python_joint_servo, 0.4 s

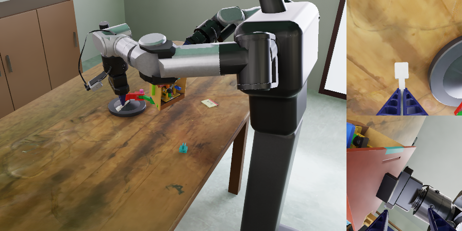R joints -38 -75 35 -124 63 -27 -79, 369 -23 254, 23 89 -38, -43 45 79, 43. L joints -84 41 -61 -52 87 84 8, 509 145 109, 6 -11 -99, 78 -61 11, 5. Camera -241 1130 788, 40 -76 -51, -88 -47 0
right.servo_j([-0.664, -1.310, 0.616, -2.165, 1.094, -0.470, -1.377])
right.gripper.move(0.043)
left.servo_j([-1.474, 0.712, -1.062, -0.913, 1.527, 1.474, 0.139])
left.gripper.move(0.005)

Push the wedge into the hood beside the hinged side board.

right.servo_j([-0.701, -1.335, 0.674, -2.177, 1.027, -0.421, -1.133])
right.gripper.move(0.042)
left.servo_j([-1.517, 0.672, -0.995, -0.696, 1.650, 1.592, 0.051])
left.gripper.move(0.000)
